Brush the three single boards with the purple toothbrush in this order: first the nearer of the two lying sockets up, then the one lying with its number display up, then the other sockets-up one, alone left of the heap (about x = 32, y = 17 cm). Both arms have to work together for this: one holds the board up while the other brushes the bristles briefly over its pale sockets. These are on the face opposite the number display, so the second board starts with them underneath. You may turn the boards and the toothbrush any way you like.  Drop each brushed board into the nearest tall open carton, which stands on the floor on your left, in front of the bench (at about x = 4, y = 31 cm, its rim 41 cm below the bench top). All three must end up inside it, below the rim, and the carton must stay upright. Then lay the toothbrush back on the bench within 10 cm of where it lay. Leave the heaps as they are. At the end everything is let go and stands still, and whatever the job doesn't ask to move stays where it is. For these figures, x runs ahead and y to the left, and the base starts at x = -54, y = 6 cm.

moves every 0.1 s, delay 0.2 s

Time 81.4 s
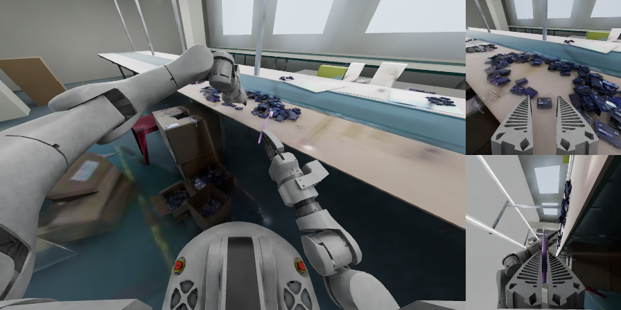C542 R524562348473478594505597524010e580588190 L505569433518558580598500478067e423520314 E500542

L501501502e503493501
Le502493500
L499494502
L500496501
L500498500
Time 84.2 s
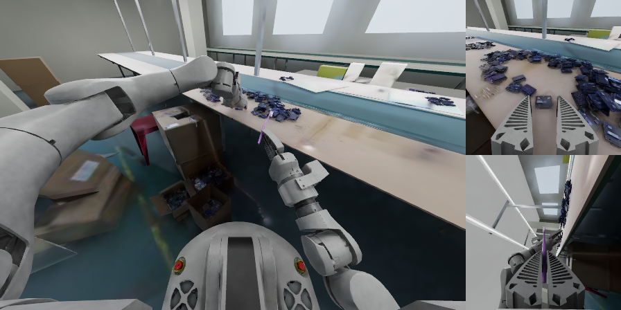C542 R524562348473478594505597524010e580588190 L505575435518557580598500478067e424517314 E500542

hold
L500501500
L500502500
L500502500
L500503500
L500502500
L500502500
L499502500
L499502500
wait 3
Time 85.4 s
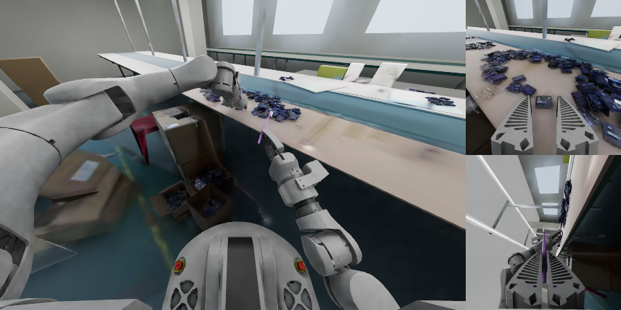C542 R524562348473478594505597524010e580588190 L505575435518558580598500478067e424517314 E500542

L500501500
L500502500
L500502500
hold
hold
hold
hold
hold
L500502501
L500502501
L500502500
L500502500
L500502500
L500502500
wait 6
L500502500500500500468
L500502500500500500468
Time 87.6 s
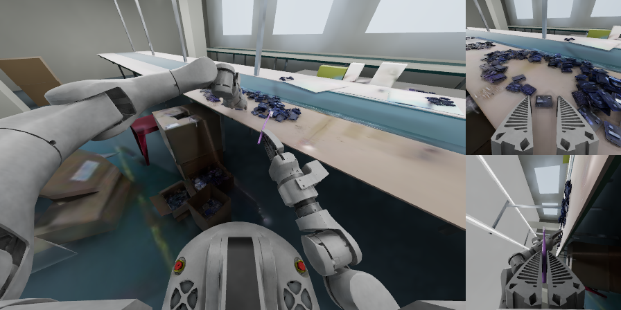C542 R524562348473478594505597524010e580588190 L505575435518557580598500478067e424517314 E500542

L501502499499500500485
L501502499499500500495
L501502499499500500495
L501502499500500500495
L503492497500500499505
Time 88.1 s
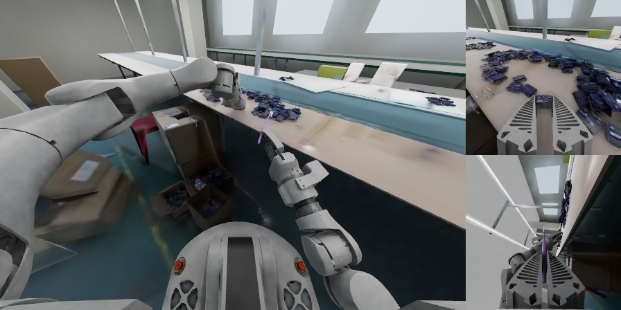C542 R524562348473478594505597524010e580588190 L505575435517557580598500478041e424517314 E500542

L504481496
L507476494498502491500
L510476493497504483500
L509482491497503480500
L509486489497502481500
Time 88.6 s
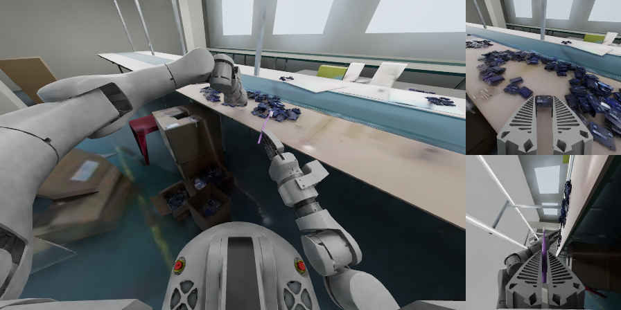C542 R524562348473478594505597524010e580588190 L508569433525557578597491476041e422516313 E500542

L513487486496503481500
L515487485496503480500
L516489483497503480500
L517491482497503480500
L519492481496503480500
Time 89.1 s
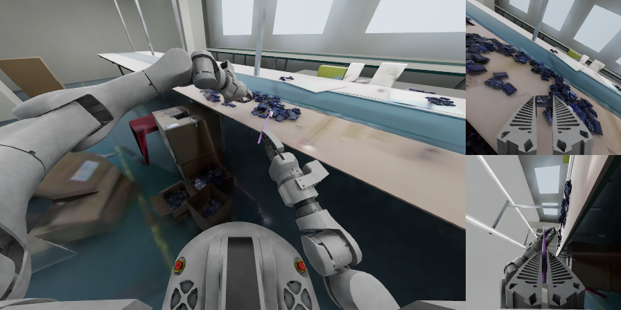C542 R524562348473478594505597524010e580588190 L516561425549549572586457471041e411522309 E500542

L520492481496503481500
L521492480496503481500
L521492479496503480500
R501498504 L521493479496503480500e495533491
R502496508499500501491 L521493479496503480500e498534491
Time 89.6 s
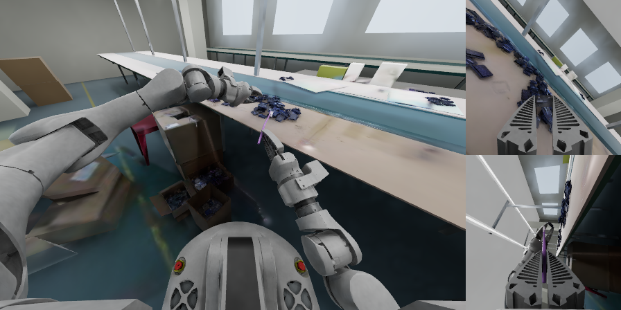C542 R524562348473478594505597524010e580589190 L528555415568533566564429470041e405533304 E500542

R503491515 L523496478495504480500
R504487519499500502491 L522495479495504480500
R505484520 L520491481496503480500
R505484520 L520491481496503480500
R506482521500500501491 L517492485496503483500
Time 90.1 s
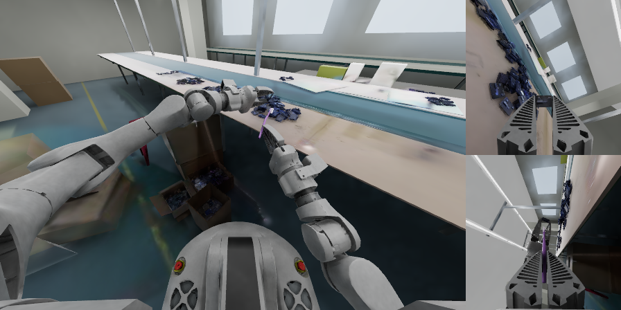C542 R526559354474480594503598521010e579592196 L539550404580511559533410472041e404547300 E500542

R506482522499500502491 L512493489497502486500
R504486514 L506494495498501491500e506517496
R504490512 L503497497499500494500e505514497
R505495514 L504498497499501495500
R505496514 L504498497499501496500
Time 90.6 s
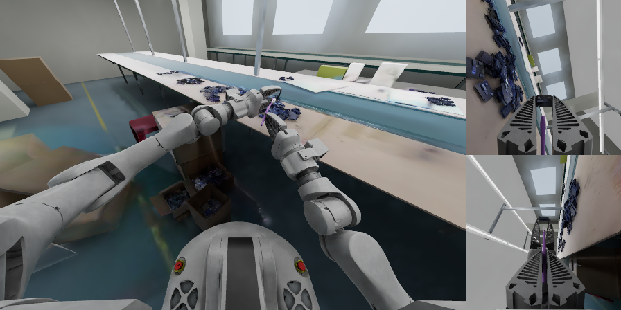C542 R528553363475481595501598520010e579598206 L545546398583494556509403476041e407557298 E500542

R504496512 L501498500
R503497510
R502498508
R502499506
R502499505
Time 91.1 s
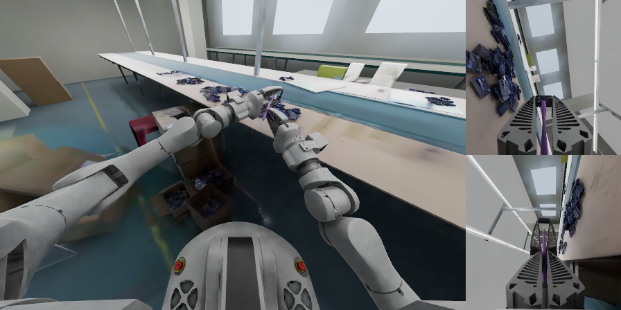C542 R530551369474480595501598521010e579600213 L546546397583491555505403477041e408559298 E500542

R501499505
R501499505e496502504
R502499505
R502500504
R501500502
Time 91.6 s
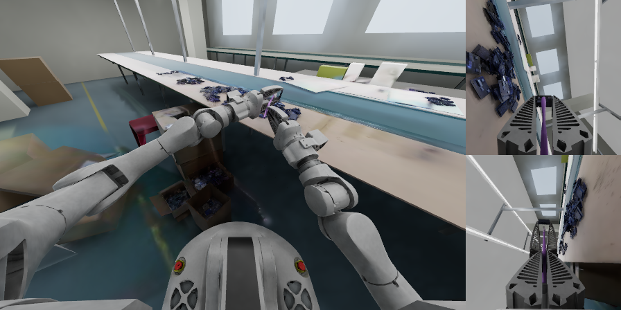C542 R531550371474480595501598521010e579601215 L546546397583491555505403477041e408559298 E500542

hold
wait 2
R502500500
R504499501499499500491
R503500500
R501500499
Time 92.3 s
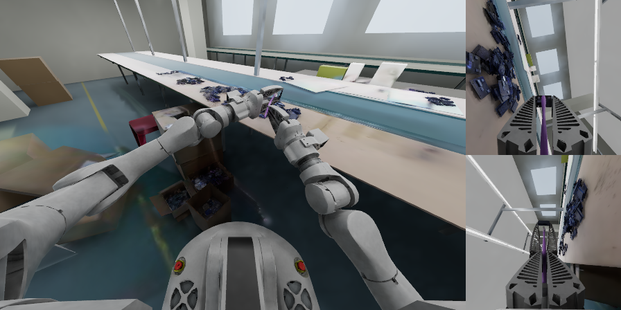C542 R532550372474480595501598520010e578601216 L546546397583491555505403477041e408559298 E500542

R501501499
R501501499
R501501498
R501500498
R501500498
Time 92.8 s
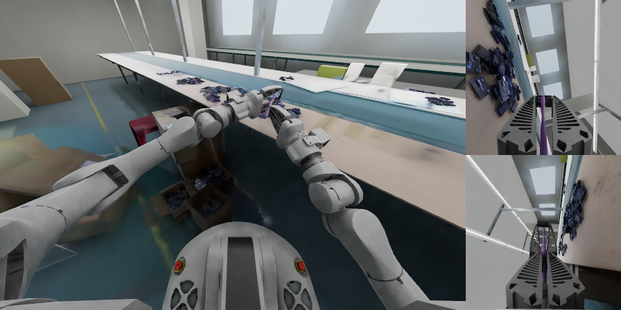C542 R533550372474481595501598520010e580601216 L546546397583491555505403477041e408559298 E500542

R501500498
R501500498
R501500499
R502500499
R502500499
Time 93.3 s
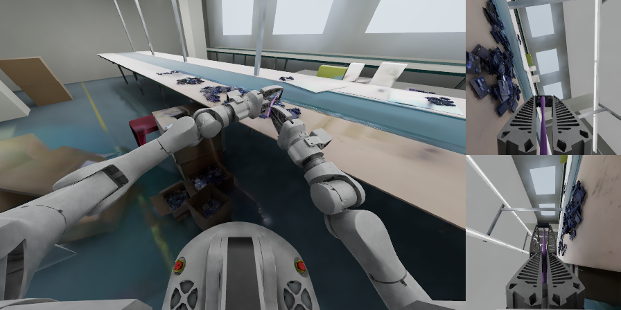C542 R534550372474481595501598520010e580600215 L546546397583491555505403477041e408559298 E500542

R500500500
R500500500
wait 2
R502502505
R504504510
R506502513
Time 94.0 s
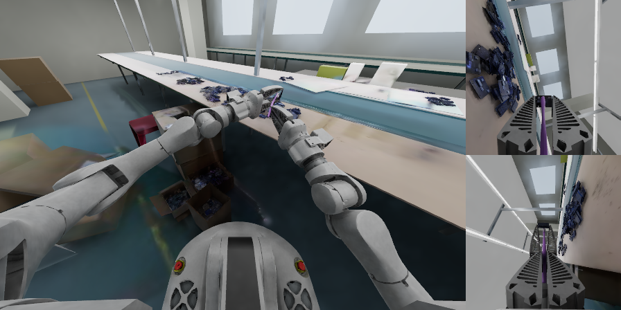C542 R535551372474481595501598520010e581600216 L546546397583491555505403477041e408559298 E500542

R505498513
R501495501
R498494491
R497495486
R497496485
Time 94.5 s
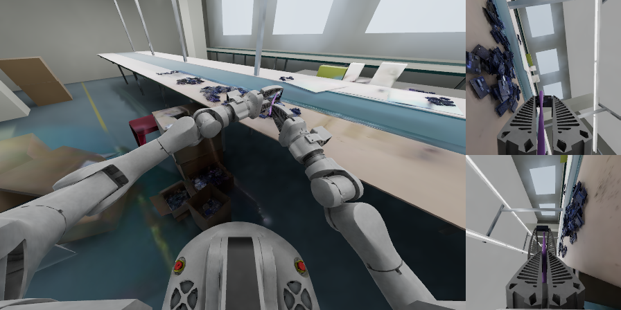C542 R536550375473481595501598520010e581601219 L546546397583491555505403477041e408559298 E500542

R501497495
R504499506
R506498512
R505497513
R501502504
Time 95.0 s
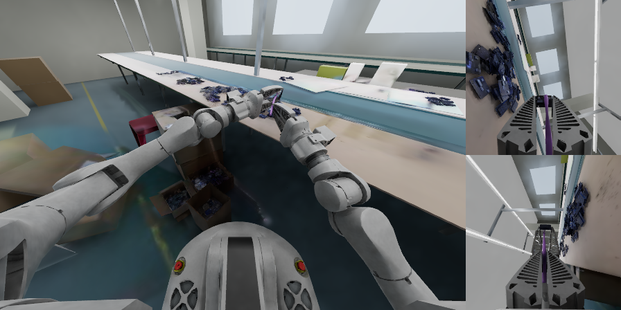C542 R536548373474481595501598520010e581600216 L546546397583491555505403477041e408559298 E500542

R497508495
R495512490
R495513490
R497509493
R501501501e495501499
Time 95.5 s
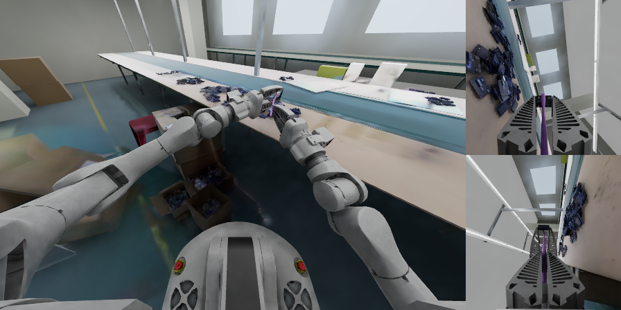C542 R536551372474481595501598520010e581600217 L546546397583491555505403477041e408559298 E500542

R504495507e496503508
R505493509
R505494509
R503496506
R501499502
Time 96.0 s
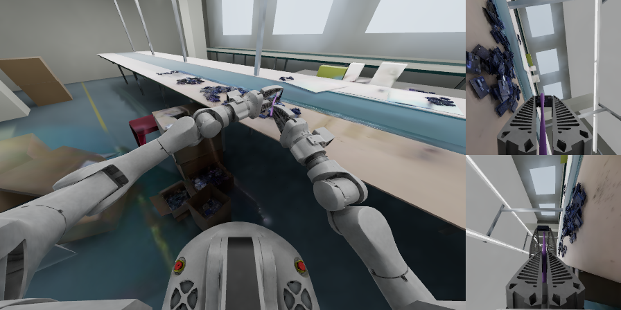C542 R537550374474481595501598520010e580601217 L546546397583491555505403477041e408559298 E500542

hold
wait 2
R492503491
R484504482
R481506474
R484507470
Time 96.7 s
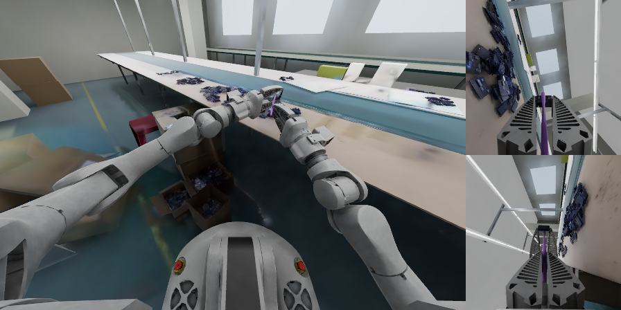C542 R535550373473481595501598520010e580600216 L546546397583491555505403477041e408559298 E500542

R486509468
R487509467
R494507476500499497491
R501505485500498494491
R503503490500497489491e520489492
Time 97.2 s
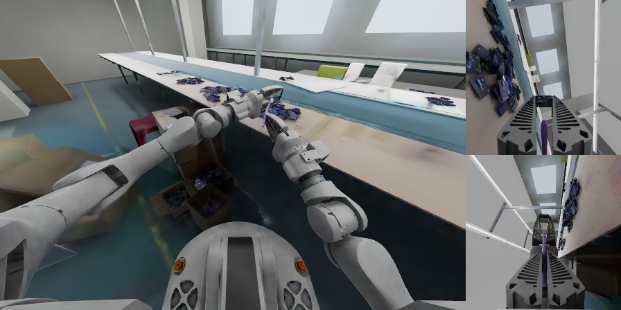C542 R528553358473481594502598520010e578596201 L546546397583491555505403477041e408559298 E500542

R503502491500496487491e524488495
R504503492500495487491 L495504497501501502500
R504504492500495487491 L489507494503502503500
R505504491500495487491 L480512489505505506500
R507503491500494487491 L474518486506506509500
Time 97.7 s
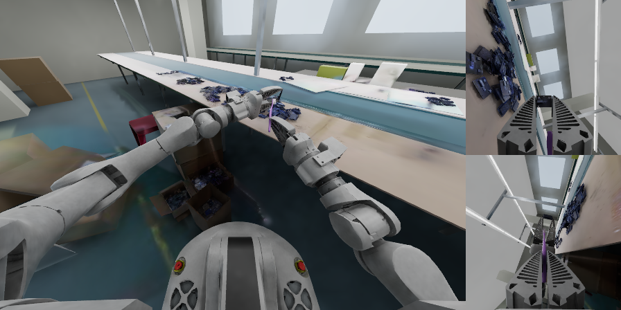C542 R532553354464487593522595522010e590588197 L544546397584491554506403475041e405557296 E500542

R508504491500494487491 L470521487506506510500
R508505490500495486491 L470520487506506510500
R511507491500495487491 L470521487506506510500
R512507491499495487491 L470521487506506509500e485490488
R514508491499495487491 L471522487506506509500e487491489
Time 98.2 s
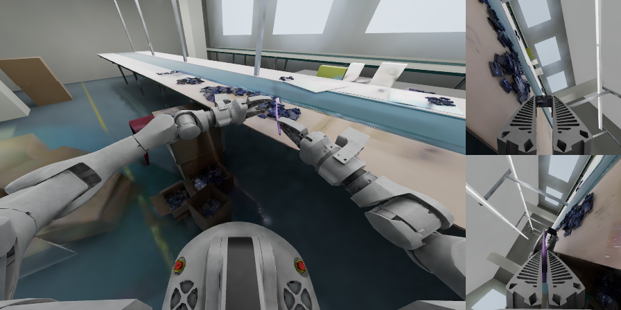C542 R537553351456494589540588526010e602579196 L533554390590498544515408465041e396551292 E500542

R514507491499495487491 L472526486505507510500
R517507492499495487491 L472526486506507510500
R517506492500495487491 L472523488506506509500
R518507492500496487491 L473524487506506509500
R519506492499496487491 L473525487506506510500
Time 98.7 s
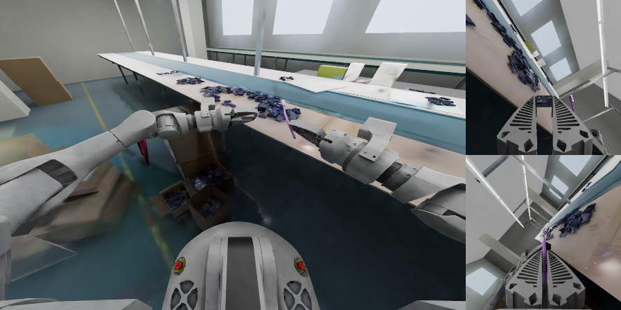C542 R546554347449504586558576530010e610570194 L519564383594508534524415453041e390546287 E500542

R520506492499495488491 L473526487505506510500
R520507492500495488491 L474525488505506509500
R521507492500496487491 L474525488506506509500
R522506493500496486491 L475526488506507509500
R522506493500496487491 L475527488505507509500e497499495
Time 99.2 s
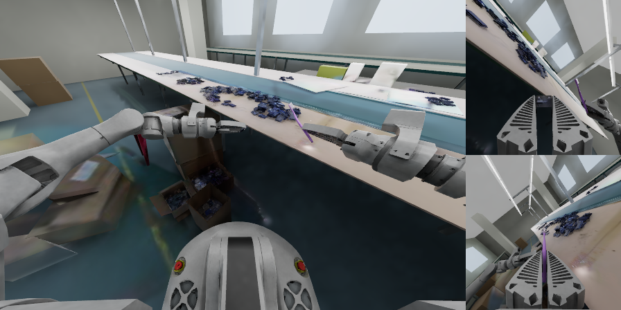C542 R556555343445516582571561536010e614563195 L506576377595519525531426441041e387541284 E500542

R522507493500496487491 L475526489505506509500e497499495
R522507493500496487491 L477529487505506509500
R521507494500495487491 L477530487505506509500
R521507494500495487491 L477527490506506509500
R521506494500496487491 L477526490507506509500
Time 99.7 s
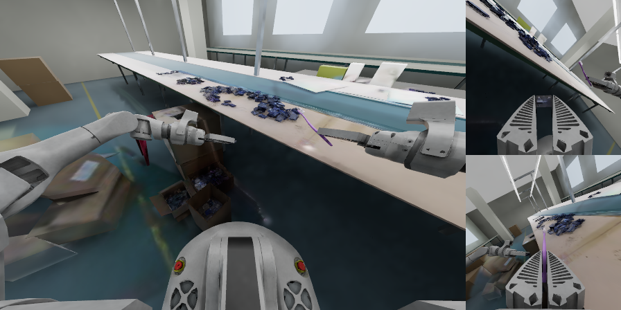C542 R568557340445528578580542542010e618558197 L494589370593532516534437430041e385539282 E500542

R521507494500496487491 L478526491507506509500
R521507494500496487491 L479527490506506509500
R520507495500496487491 L480527490506506508500
R519508495500496487491 L480528490506506508500
R518508495500496487491 L480529490506507509500
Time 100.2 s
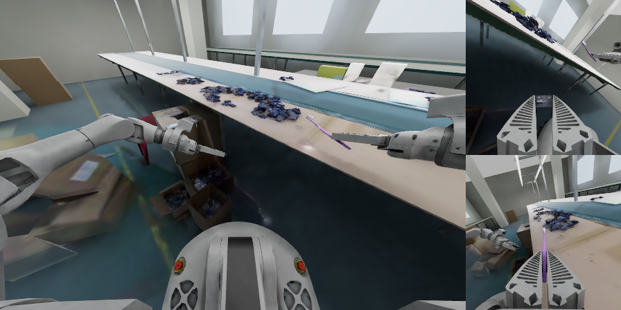C542 R579559337447540575585522548010e622554200 L483603365589545510534451420041e384538280 E500542

R517508495500496487491 L480530490506507509500
R516509495500495487491 L481529491506506508500e498507495
R516510496500495487491 L481530491506506508500e498508494
R517511496500497492491 L483535487505506508500
R517512496 L484533488505506508500
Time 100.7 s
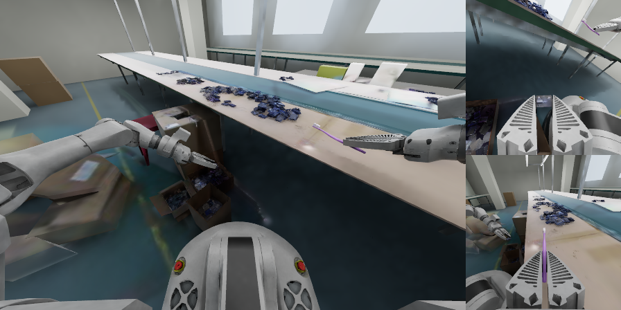C542 R588563335453552571584502554010e623550201 L473617361582557507531466411041e383538279 E500542

R512509497 L490520493503504505500
R509510497 L492516494503504504500
R508513497 L491519494503504504500
R509513498 L491519494502503504500
R506509499 L493514496502502503500
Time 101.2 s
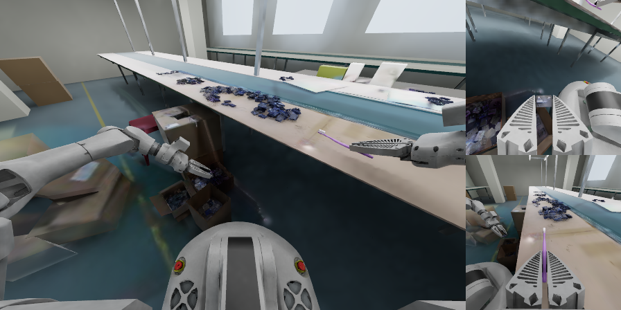C542 R594568333454554570583497556010e623549199 L467629357576565505527475407041e383540277 E500542

R504508499 L494512496
R503508499 L494512496
R502508499 L494511497
R501507499 L495509498
R501506499 L496508498
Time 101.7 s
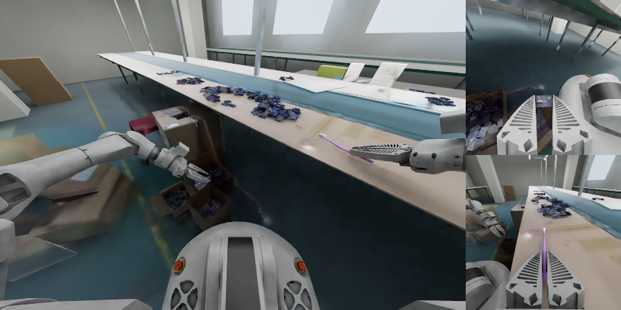C542 R596571333454554570583498556010e622550197 L464634355574567504525478406041e383541277 E500542

R501505499 L497507498
R501505499 L497507498
R501506499 L497507498
R501505499 L498507498
R501503499 L499504498
